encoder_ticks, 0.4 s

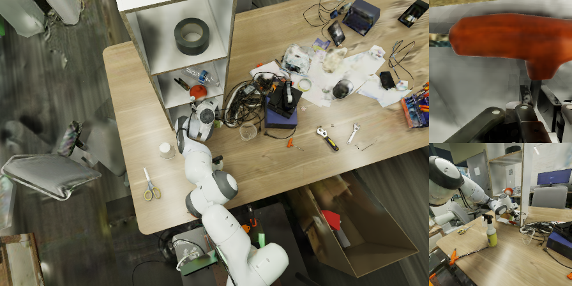R joints 24 73 -30 -69 57 162 -24, 848 9 40, 51 -6 -86, 9 100 -1, 9. Camera 239 118 1427, 26 -8 -96, -25 -97 2
2322,2874,1709,1267,2699,3894,1772,9

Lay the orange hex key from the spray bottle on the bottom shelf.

2307,2888,1710,1291,2690,3878,1780,0
